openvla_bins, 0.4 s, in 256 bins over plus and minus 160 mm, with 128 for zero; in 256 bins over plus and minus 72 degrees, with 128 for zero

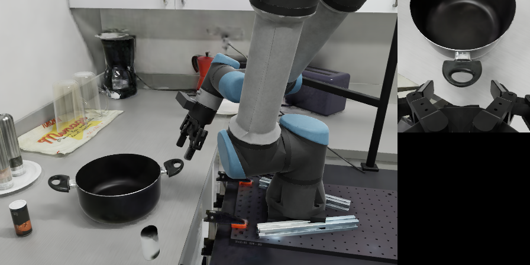R -45 55 1066, -43 87 23, -30 -38 87, 85. Camera 622, 0 -92 -40

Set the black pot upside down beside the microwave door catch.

126 154 139 129 131 124 255
